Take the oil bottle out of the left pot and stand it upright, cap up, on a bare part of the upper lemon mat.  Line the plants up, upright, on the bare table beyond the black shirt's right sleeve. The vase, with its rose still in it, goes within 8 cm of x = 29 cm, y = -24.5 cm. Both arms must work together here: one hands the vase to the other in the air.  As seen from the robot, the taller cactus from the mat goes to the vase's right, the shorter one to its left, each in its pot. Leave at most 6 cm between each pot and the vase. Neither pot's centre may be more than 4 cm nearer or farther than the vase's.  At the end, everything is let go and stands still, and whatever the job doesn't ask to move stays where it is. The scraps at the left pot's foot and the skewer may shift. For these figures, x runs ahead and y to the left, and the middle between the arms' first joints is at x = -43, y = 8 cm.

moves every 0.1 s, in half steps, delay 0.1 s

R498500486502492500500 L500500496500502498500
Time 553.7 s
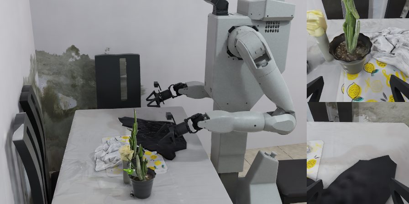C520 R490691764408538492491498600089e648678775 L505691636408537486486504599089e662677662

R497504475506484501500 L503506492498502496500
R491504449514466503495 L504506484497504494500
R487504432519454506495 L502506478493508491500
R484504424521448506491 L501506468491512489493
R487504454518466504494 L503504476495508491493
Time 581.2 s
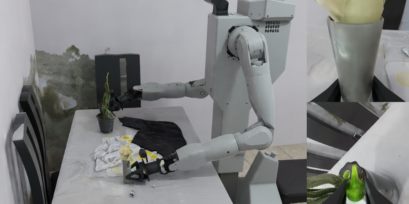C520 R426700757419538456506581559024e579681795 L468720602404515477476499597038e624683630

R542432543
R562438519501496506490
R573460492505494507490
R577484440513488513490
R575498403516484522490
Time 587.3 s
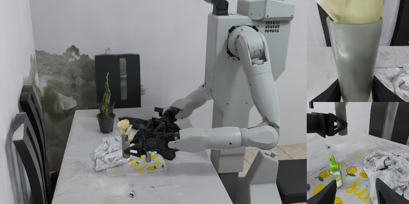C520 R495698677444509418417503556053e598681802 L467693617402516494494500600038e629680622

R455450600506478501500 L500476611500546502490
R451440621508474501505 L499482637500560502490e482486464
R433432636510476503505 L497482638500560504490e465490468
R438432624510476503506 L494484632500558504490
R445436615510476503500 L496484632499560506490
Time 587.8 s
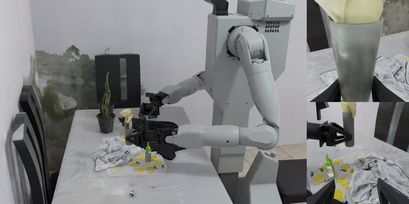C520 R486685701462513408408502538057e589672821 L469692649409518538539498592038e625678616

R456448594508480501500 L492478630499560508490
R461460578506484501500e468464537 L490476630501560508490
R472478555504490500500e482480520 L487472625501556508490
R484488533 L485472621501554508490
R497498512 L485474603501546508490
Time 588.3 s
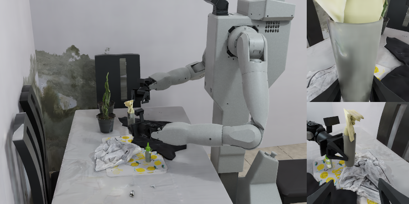C520 R476673720476517404403499524059e580661833 L471693684442518580581497559038e608676612

R497500506 L486476589503538508490e420502534
L488478559503524506490e446504530
L488482539503514506490
L496486520503508506490
L495488506501504506490
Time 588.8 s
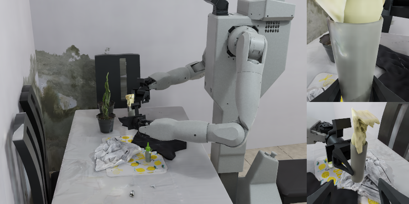C520 R477673721477516404403500524059e580661833 L470690701464517592593498537038e593676618

L496490500
L496490500
L498488502
L498490502
L498492502
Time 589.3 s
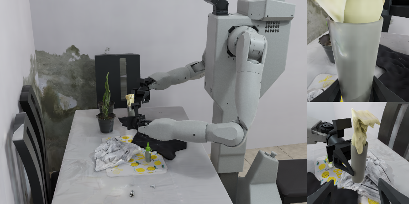C520 R477673721477516404403500524059e580661833 L469691701464517592593499536038e592676618

L500494500
L500496500
hold
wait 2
R496500485
R491500473
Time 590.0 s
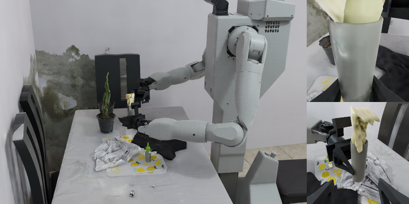C520 R477673721477517404403500524059e579661832 L469690701464516592593500536038e592676618

R480500440
R471498410
R472496402
R473492411
R479498433
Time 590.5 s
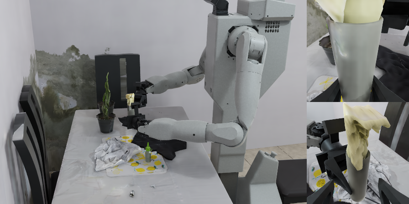C520 R472675705477517404403500523059e573666823 L469690701464516592593500536038e592676618

R483502450
R490502467
R492500477
R495498487
R499498492
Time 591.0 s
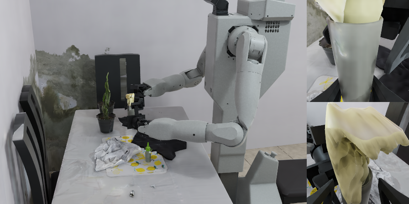C520 R469675697477517404403500524059e568669815 L469690701464516592593500536038e592676618

R501500494502498500460
R500500496502498500460
R498498498500500500460e503506492
R498498500500500500462e505506492
R500498498500500500462
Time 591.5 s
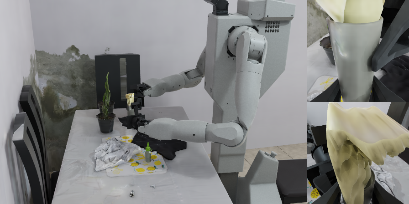C520 R469675696478518404403500523039e568670814 L469689701464515592593500537038e592676618

R500502500500500500462
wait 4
L500502500500500498528
L500502500500500500528
L500502500500500500526
R500494498 L496502498500498500506
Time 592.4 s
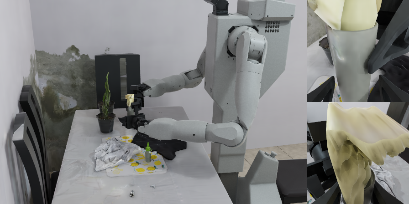C520 R469677696477519404403500523039e568670814 L469689701465515592593500536061e592676617

R500492498
R502492498
R502494498
L503496488
L509492477
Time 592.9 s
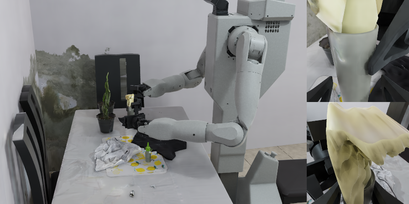C520 R469677696477519404403500523039e569670814 L469689701465515592593500536064e593676617

R496502518500508500490 L519482450
R492504533500516500490 L528478423
R491514567500530500490 L540480406496494496500
R498522556500524498490 L529494437496494496500
R500528570502530496490 L538498442497492494500
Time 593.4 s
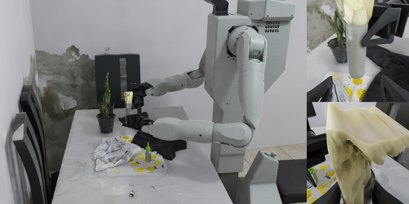C520 R466676703464517408407500537039e574671816 L474682687462514591592502538064e599673609

R499518546502520498490 L528504469499494494500
R497510566500528500490 L539498456497486494500
R496514554500524500490 L529508459495486493500
R493518582500536498490e569508511 L543502452495482491500
R500522558502526496490 L536510462495486489500
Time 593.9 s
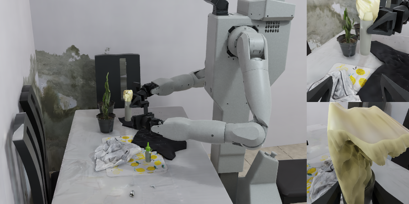C520 R463678719443517420419500558039e586671821 L480680676453516587588501548064e611670602

R495520586500538498490 L543504456497480492500
R501518550500524500490 L538510462495482491500e565490491
R496518578500536500490 L545506453495478491500
R499518548502524498490 L544512463495482489500
R488518575500534500490 L549512459495480489500
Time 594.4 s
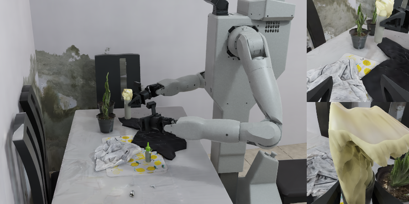C520 R460682737422518440439501579039e597672822 L487678666439520577578500562064e626667598

R493518544500520498490 L540510462495480489500
R482520576500534500490 L543504454495478491500
R491518547502522500490 L540510464497482490500
R472528571502530500490e518520464 L547510459497480490500
R482526540500518498490e509516471 L540510462495482491500
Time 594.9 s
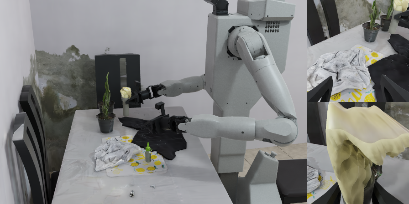C520 R456685753410518460460500592039e604674819 L495678655427525564565499576064e641663597

R467528567500530500490 L545504455495478491500
R479524542500518500490 L540508466497480490500
R455526560502524502490 L549508459497478490500
R466520535502514500490 L539512472497484490500
R449518547500520502490 L545508457497478490500
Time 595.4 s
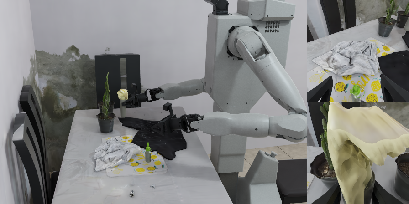C520 R449692766404519479478501598039e604677812 L504677644418530548550500586064e655659598

R467512531502514502490 L533508471497484492500
R439518524502512502490 L536502468497482494500
R421526506502504502490 L540510468497482490500e550494536
R398526495 L534506465497482492500e545496535
R396520491e405506448 L526510479499488494500
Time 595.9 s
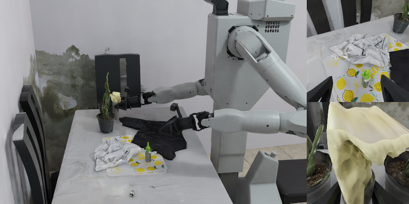C520 R435700773403519488488501599039e594680806 L511675634412534533535501594064e666656603

R426518492e432504456 L515512496501496494500
R455522491 L506508497
R481526492 L504506496
R490530497 L502506496
R496522500 L502504498e503508512
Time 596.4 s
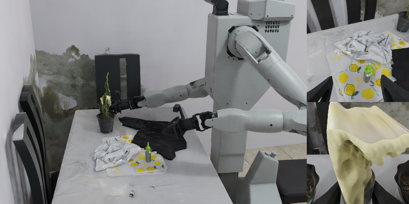C520 R422705771402517488488501599039e582681798 L513677633412536530532500595064e670656606

R494510497 Le502508514
R496508496
R498506496
R500504496
R500506496
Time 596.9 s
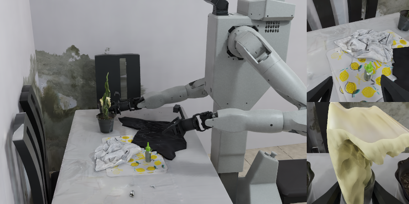C520 R422706772402517488488501599039e581681797 L514677633412537530532499595064e670656608

R500506496
R500504498
R502504498
R502504500
hold
R500502500500500498518
R500502500500500498518
R500502500500500498517
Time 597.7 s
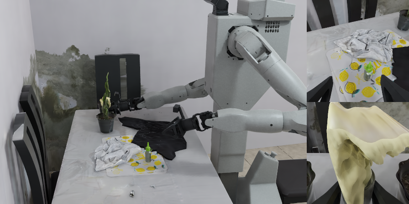C520 R421707771402517488488500599045e581681797 L514677633412537530532499595064e670657608

hold
hold
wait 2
R510496501
R520494502
R546492505
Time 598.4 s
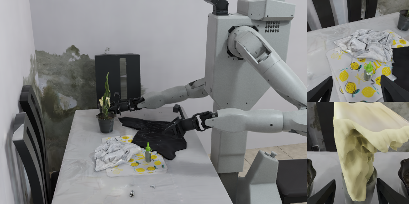C520 R422707771402518488488500599055e582681798 L514677633412537530532499595064e670657608

R567494509
R591486516
R603480517
R609466514
R607460514
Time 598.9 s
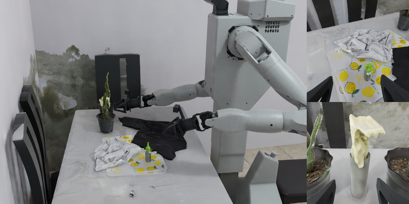C520 R440701772402517488488500599055e598681804 L514677633412537530532499595064e670657608

R591464510e590488524
R575470510e575488516
R552482506
R534490500
R516496500
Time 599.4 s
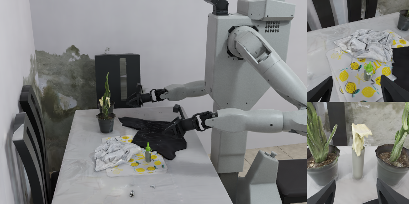C520 R458693775402518488488501599055e615678809 L514677633412537530532499595064e670657608

R506496505
R502498504
R500498504
hold
hold
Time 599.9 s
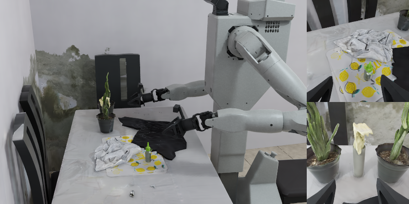C520 R459693774402518488488501599055e617678810 L514677633412537530532499595064e670657608

hold
hold
hold
hold
hold
